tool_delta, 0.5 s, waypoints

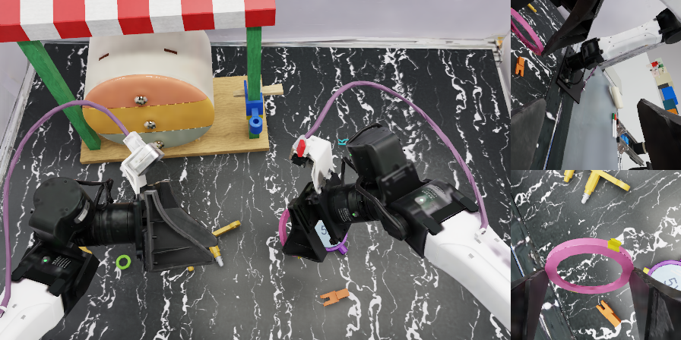R 72 693 239, -75 64 14, 47 38 80, 79. L -69 606 186, 100 1 7, 4 -87 -49, 89. Camera 853, 0 90 44, 100 0 0

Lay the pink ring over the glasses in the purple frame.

R454580508447451570459 L502502501500500501500
